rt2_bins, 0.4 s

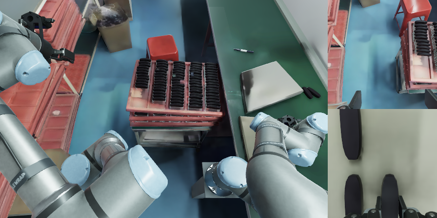R 137 -576 48, 0 0 -100, 3 -100 0, 25. L 373 363 404, 45 -1 -89, -1 -100 1, 88. Camera -130 -41 936, 48 1 -88, 1 -100 -1

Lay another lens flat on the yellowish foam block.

0 128 128 128 128 128 128 255 128 128 128 128 128 128 0
